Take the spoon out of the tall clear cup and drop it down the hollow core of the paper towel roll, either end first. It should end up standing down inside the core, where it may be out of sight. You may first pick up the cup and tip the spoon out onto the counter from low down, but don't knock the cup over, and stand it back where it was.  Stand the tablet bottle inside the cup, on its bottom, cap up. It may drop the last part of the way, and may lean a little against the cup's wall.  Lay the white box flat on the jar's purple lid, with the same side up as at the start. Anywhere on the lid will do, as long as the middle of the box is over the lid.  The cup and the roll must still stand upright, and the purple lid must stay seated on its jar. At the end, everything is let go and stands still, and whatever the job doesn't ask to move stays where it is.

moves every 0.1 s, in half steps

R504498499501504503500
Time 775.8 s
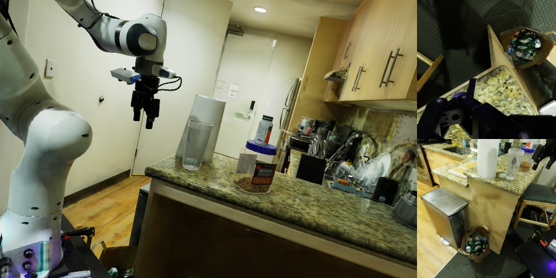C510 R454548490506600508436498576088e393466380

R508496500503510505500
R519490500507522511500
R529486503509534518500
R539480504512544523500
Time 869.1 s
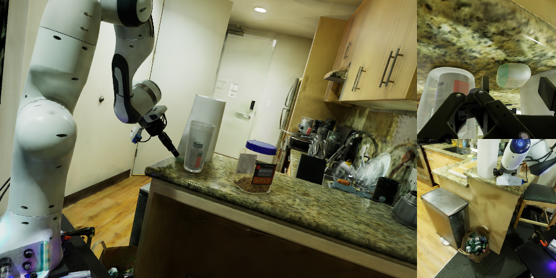C510 R486577538571567521472500596062e432463431

R528522511
R529524515
R522522515
R520520517
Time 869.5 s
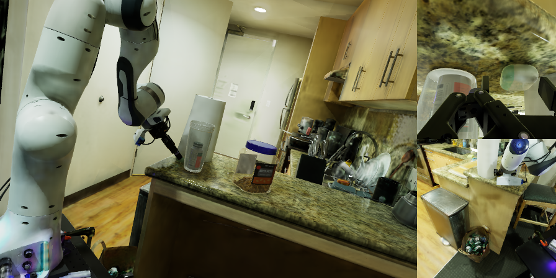C510 R489579538571567520472501596062e434464432

R520516517
R516512516
R519512514
R519512514
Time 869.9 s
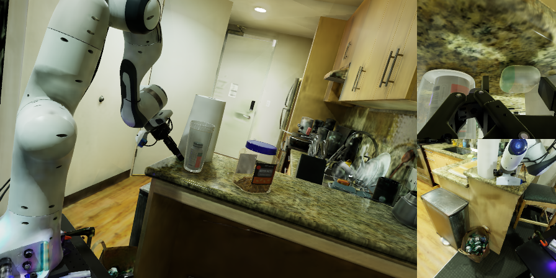C510 R491580539571567520472501596062e437465433

R515512513
R513510512
R511510512
R509508511
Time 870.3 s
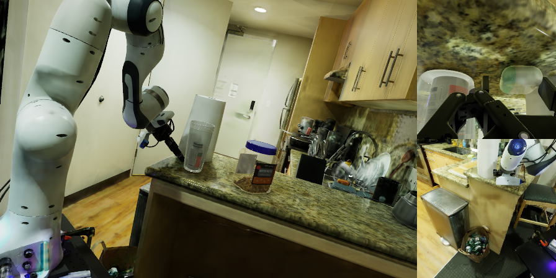C510 R492581540571568520472501596062e438465434

R508506509
R506506508503498499460
R504506508503498499460
R505506506502498501460
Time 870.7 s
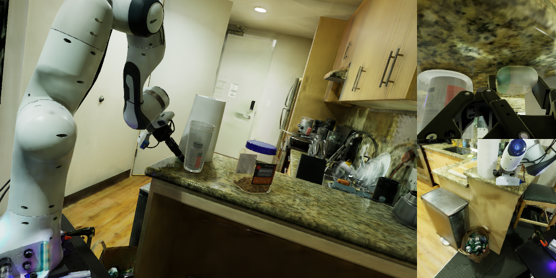C510 R493581541571567521471501596046e439466434

R503504505502498501460
R501504503502498501460
R500504500501500503460
R499504497499500502460
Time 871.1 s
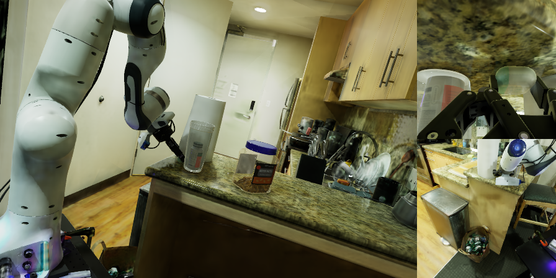C510 R493581541572566522471500596044e439466434

R499504497
R499504497
R499504497
R499504497
R496504499
R496504499
R496504499
R496504499
R496504499
R496504499
R496504499
R496504499
R496504499
R496504499
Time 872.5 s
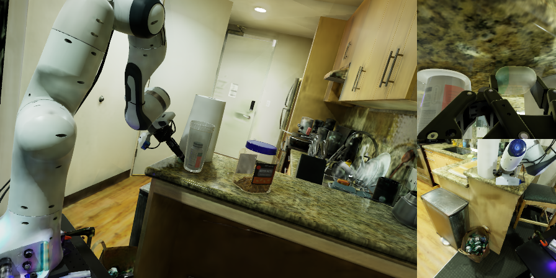C510 R494581541571567522471500596044e439466434

R496504499
R496504499
R496504499
R495498496
R495494496
R488478492
R483460488
